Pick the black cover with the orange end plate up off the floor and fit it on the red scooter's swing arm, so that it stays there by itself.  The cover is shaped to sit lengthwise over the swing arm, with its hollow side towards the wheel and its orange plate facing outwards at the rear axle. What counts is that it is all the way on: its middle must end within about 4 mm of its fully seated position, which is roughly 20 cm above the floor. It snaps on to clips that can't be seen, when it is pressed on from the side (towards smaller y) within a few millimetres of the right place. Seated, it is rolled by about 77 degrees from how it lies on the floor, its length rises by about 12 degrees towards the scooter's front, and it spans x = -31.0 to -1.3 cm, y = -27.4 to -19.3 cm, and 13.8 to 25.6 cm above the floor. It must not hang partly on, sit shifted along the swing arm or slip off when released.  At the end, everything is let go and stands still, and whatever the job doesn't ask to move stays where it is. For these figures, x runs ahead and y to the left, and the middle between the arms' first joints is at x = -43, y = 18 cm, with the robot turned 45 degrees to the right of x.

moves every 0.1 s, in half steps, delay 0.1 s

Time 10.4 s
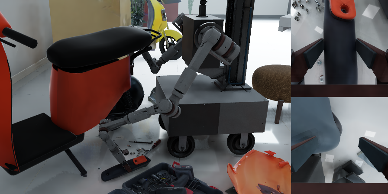C519 R478658814501600499491501600078e521649830 L478743641535583543548524415062e526633597

L525500506508478485490
L525500506508478485490
L518488504505486494490
L508478501
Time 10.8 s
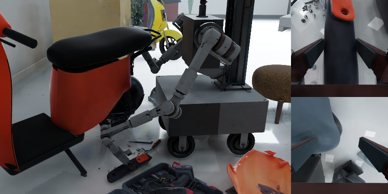C519 R478658814501600499491501600078e521649830 L483742643535577553562523425062e529634596

L506474499502498504490e528500457
L502482500e517498469
L506484501503496508490
L505478507504492517490
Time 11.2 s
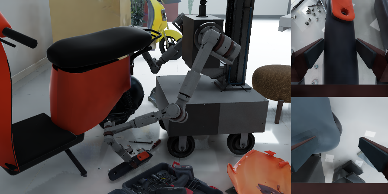C519 R478658814501600499491501600078e521649830 L483737643532577555564526427062e536636587

L512482503505494515490
L514482503504492517490
L511480509506488521490
L516484506504492517490
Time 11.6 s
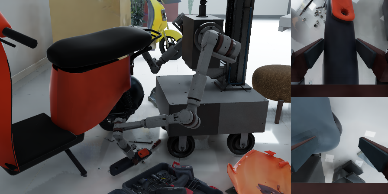C519 R478658814501600499491501600078e521649830 L484733645518579559564537432062e549638577

L516484506504492518490
L513480509504488524490
L516488506502492516490
L515488508502492518490
